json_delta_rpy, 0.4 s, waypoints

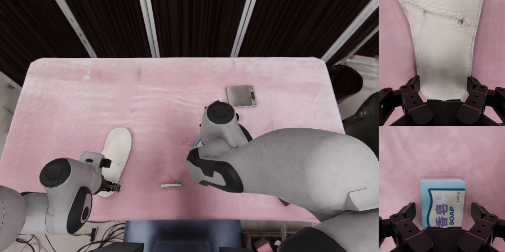R 453 -98 30, 0 -1 -100, -84 54 0, 85. L 295 284 15, 0 0 -100, -12 -99 0, 69. Camera 223 -26 854, 36 1 -93, 4 -100 0

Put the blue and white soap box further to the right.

{"right": {"position": {"x": 2.9, "y": 1.8, "z": -3.1}, "rotation": {"roll": 0.1, "pitch": -0.3, "yaw": 0.2}}, "left": {"position": {"x": 0.1, "y": 0.6, "z": -0.4}, "rotation": {"roll": 0.0, "pitch": -0.1, "yaw": -0.1}, "grip": 0.35}}
